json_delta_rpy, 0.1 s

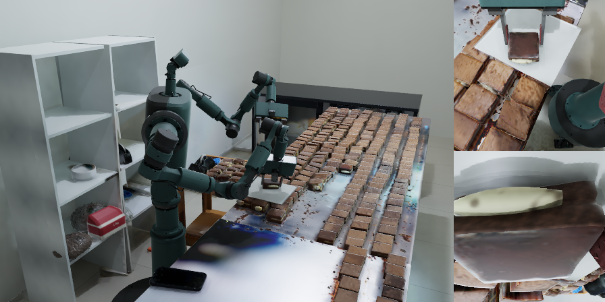R 502 -44 60, -8 39 -92, -99 7 12, 68. L 520 144 225, -10 -75 -65, -99 6 9, 83. Base. Camera 233 -1674 800, 5 94 -34, 100 -5 0

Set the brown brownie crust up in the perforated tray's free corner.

{"right": {"rotation": {"roll": -0.1, "pitch": -0.1, "yaw": 0.0}, "grip": 0.74}}
